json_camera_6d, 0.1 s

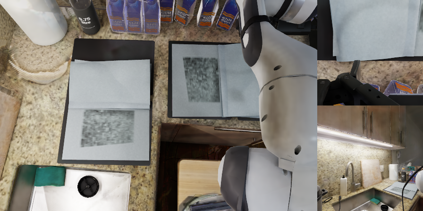R 316 -237 802, -2 29 96, -100 -1 -2, 80. Camera 850, 2 -28 -96
{"arm": {"position": [0.316, -0.237, 0.802], "rotation": [-0.007, 0.957, -0.289, -1.000, -0.012, -0.015], "gripper": 0.080}}

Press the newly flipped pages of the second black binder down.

{"arm": {"position": [0.316, -0.236, 0.802], "rotation": [-0.006, 0.958, -0.287, -1.000, -0.011, -0.017], "gripper": 0.080}}
